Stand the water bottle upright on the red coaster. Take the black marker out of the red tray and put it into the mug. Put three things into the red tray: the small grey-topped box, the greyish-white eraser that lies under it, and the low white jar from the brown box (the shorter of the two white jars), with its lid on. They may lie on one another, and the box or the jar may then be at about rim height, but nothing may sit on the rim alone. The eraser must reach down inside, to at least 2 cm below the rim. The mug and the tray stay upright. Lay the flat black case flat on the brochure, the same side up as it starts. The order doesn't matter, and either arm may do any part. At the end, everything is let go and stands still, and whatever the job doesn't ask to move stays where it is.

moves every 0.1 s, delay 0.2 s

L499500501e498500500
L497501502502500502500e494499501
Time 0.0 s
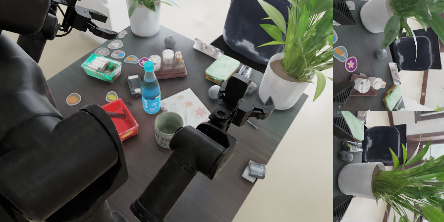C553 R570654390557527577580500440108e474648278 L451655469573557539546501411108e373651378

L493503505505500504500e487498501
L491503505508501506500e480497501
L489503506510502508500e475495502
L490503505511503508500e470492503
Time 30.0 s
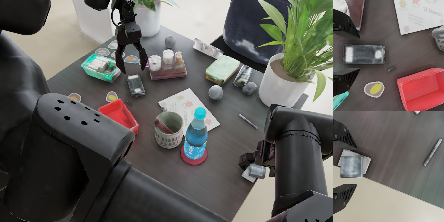C553 R571693337505599517596500472074e534595264 L467683437507597475404500472064e391578441

R500500500500499500460
R500500500500499500460
R500500500500500500460
R499500501500500500460
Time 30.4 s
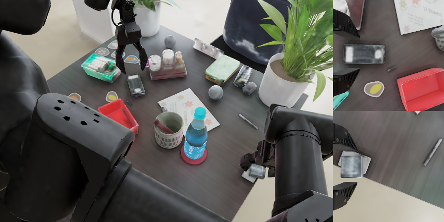C553 R571694336505599517596500472047e534595264 L467683437507597475404500472064e391578441

R499500501500500500460
R499500501500499500460
R500500501500499500460
R497485500
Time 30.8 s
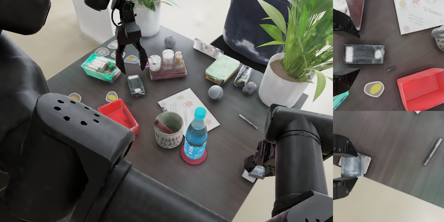C553 R571693336505599516596500472040e534595263 L467683437507597475404500472064e391578441

R495469499
R489467495501502499490
R480475491501504499490
R473482487500504500490
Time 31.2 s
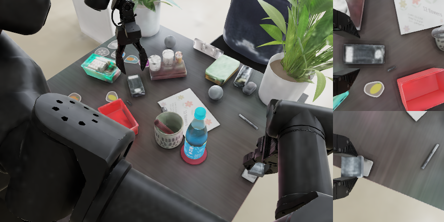C553 R568685336505598517596500471040e534592261 L467683437507597475404500472064e391578441

R472487486500504500490
R470491486500504500490
R468494485499503500490
R481497490
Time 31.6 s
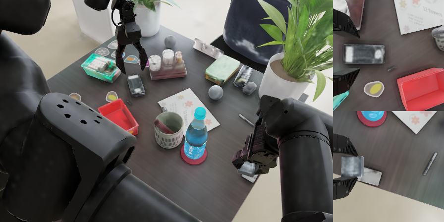C553 R555679331506598517594501465040e532587253 L467683437507597475404500472064e391578441

R480497490500502500490
R472494488500504500490
R465495485499504500490
R479498490
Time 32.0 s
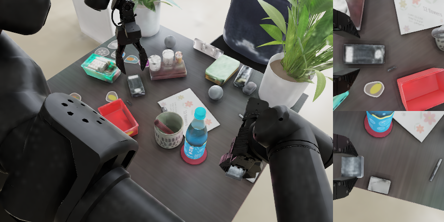C553 R547677328507598517592500462040e530584248 L467683437507597475404500472064e391578441

R477498493499502500490
R471495495500504500490
R462495494500503501490
R478497495
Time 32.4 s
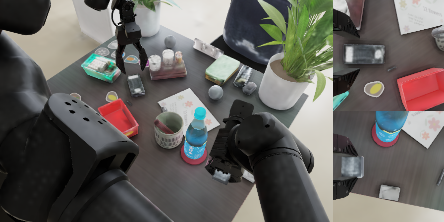C553 R536675325508598516590500457040e528580243 L467683437507597475404500472064e391578441

R477498499499502501490
R471496503500505500490
R461497505500504501490
R475499502
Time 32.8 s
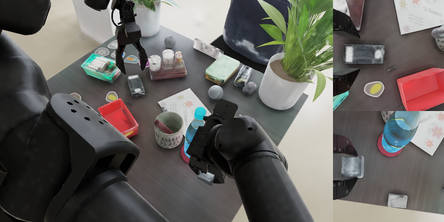C553 R524673325509598515587500451040e527579242 L467683437507597475404500472064e391578441

R476499507500502501490
R472497511500505500490
R462497514501505501490
R476499508501503501490
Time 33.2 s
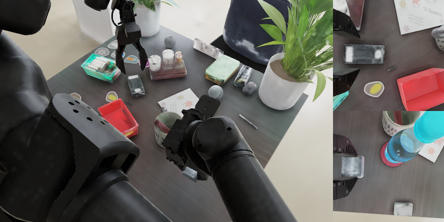C553 R513672328510598514584499446040e528583244 L467683437507597475404500472064e391578441

R476500511500502502490
R474498516500505500490
R464498521501505501490
R477499513
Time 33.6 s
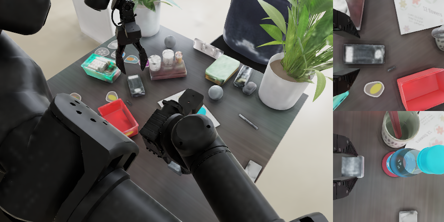C553 R503671333512598513580499440040e529592250 L467683437507597475404500472064e391578441

R478500515501502502490
R477500519500504500490
R469500524500504501490
R480500516
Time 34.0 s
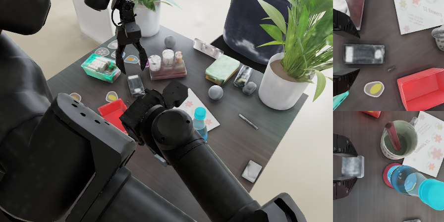C553 R494671340512598513576499435040e530602260 L467683437507597475404500472064e391578441

R486498516501502499490
R479500522501506499490
R474500526501505499490e512478573
R487499516
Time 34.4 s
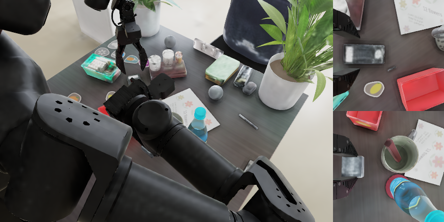C553 R484671347511599512570501429040e533603277 L467683437507597475404500472064e391578441

R489500517500501498490
R481502523500505499490e493491554
R475503528501504499490e488489562
R487502518
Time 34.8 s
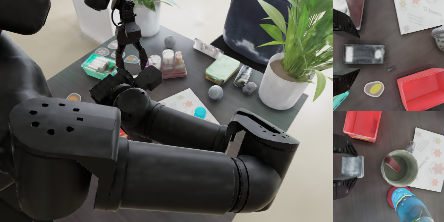C553 R476672355512599511566500425040e534598298 L467683437507597475404500472064e391578441

R488502519500502500490
R482504525500505500490e483498538
R477504531501505500490e478497545
R487502519
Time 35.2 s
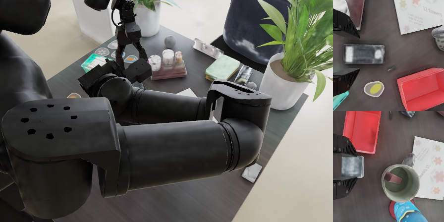C553 R469673364513599510562500421040e530597315 L467683437507597475404500472064e391578441

R488504520501502500490
R485506524501504500490e481495529
R483505525501504500490e479492531
R489503522501503499490
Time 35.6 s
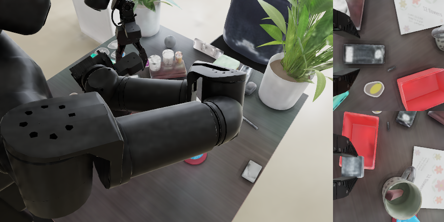C553 R462675372513599509558500418040e523597327 L467683437507597475404500472064e391578441

R492503518
R492503514500502500490e488491516
R493502512500502500490e489486516
R497500512
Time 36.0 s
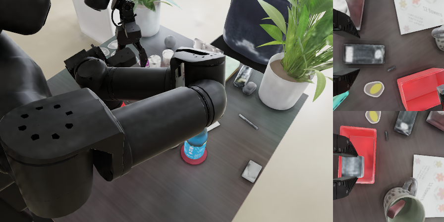C553 R458677378514599509555500417040e517595334 L467683437507597475404500472064e391578441

R498501510501501499490
R498502508501502500490
R497502507e493490509
R496502508e493487510
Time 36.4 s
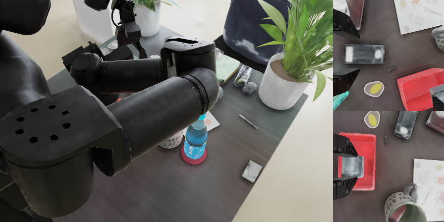C553 R456677382515599509553499415040e513592339 L467683437507597475404500472064e391578441

R500499508
R501500505
R501500502
hold
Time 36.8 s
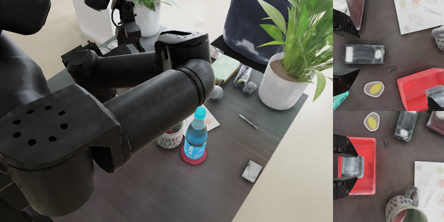C553 R455678384514599509553500415040e511590342 L467683437507597475404500472064e391578441

hold
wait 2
R501512501 L500510497500501500514
R501524501 L501520494500501500514
R500519499 L499517495500500501511
